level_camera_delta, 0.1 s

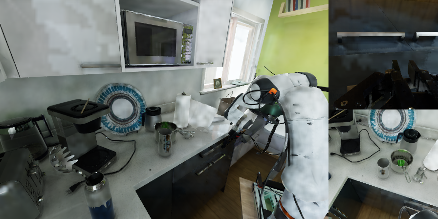R 483 654 882, -41 91 8, -70 -26 -66, 20. Camera 565, 0 36 93, 100 -1 0

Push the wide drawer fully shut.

R494504525502503500501
